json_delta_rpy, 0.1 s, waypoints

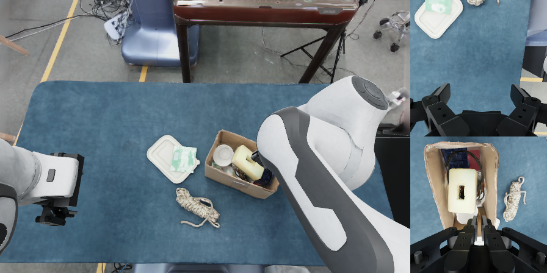R 453 -191 261, -1 31 -95, -89 44 15, 7. L 337 255 310, 3 -2 -100, -100 -4 -3, 85. Camera 252 -42 870, 39 -1 -92, 2 -100 1

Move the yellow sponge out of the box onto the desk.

{"right": {"position": {"x": 10.2, "y": -9.8, "z": -40.0}, "rotation": {"roll": -0.1, "pitch": 0.3, "yaw": 0.0}, "grip": 0.46}}
